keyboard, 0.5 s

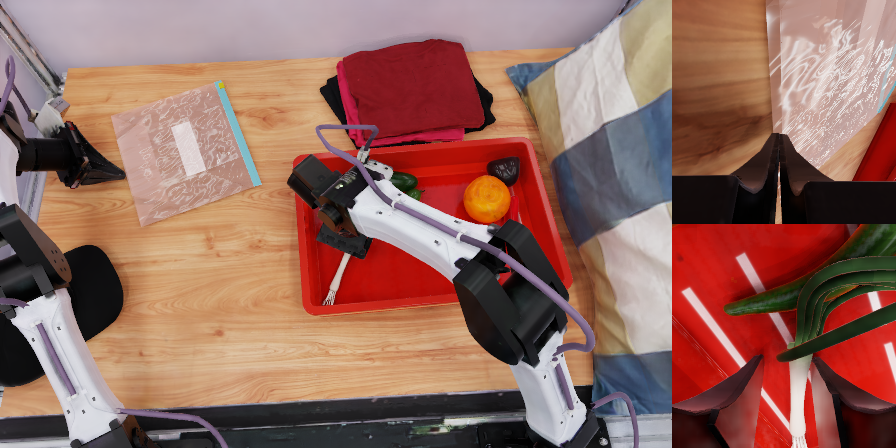R 20 846 333, 11 94 31, 92 2 -40, 34. L -414 842 480, 58 70 41, 66 -70 26, 0. Camera 866, 0 92 40, 100 0 0

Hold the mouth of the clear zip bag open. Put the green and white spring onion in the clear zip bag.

R> d1 r33 s2 L> a7 r16 s5
